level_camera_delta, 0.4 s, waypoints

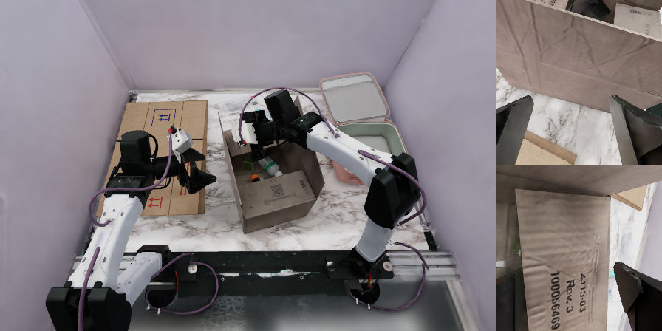R 6 678 488, -74 64 23, -24 -57 79, 88. L -118 634 356, 88 27 39, 45 -17 -88, 87. Camera 854, 0 87 49, 100 0 0

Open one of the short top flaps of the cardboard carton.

R500420526508502522501 L500500500500500500501
